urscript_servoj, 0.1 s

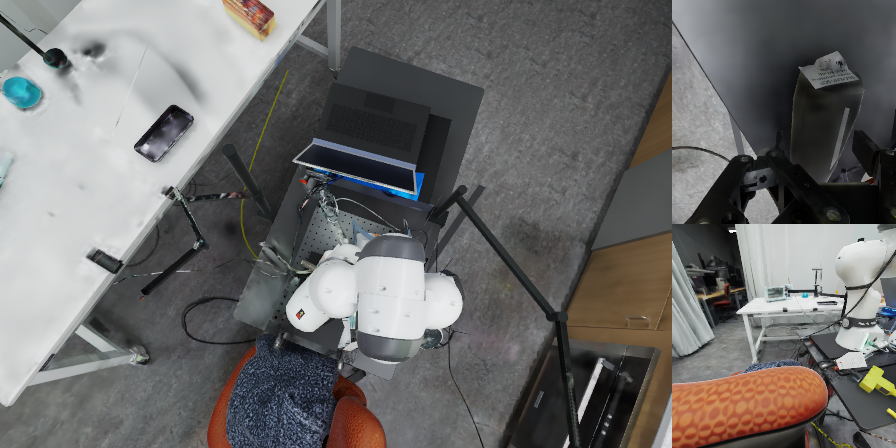R joints 68 8 36 -168 68 159 -124, -238 -103 -13, 15 -39 -91, 92 -28 27, 64. Camera -43 61 1273, 9 -23 -97, -94 -34 0
servoj([1.1858, 0.1459, 0.6252, -2.9310, 1.1855, 2.7709, -2.1641])
rq_move(71)

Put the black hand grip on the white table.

servoj([1.1858, 0.1449, 0.6246, -2.9312, 1.1855, 2.7709, -2.1641])
rq_move(189)
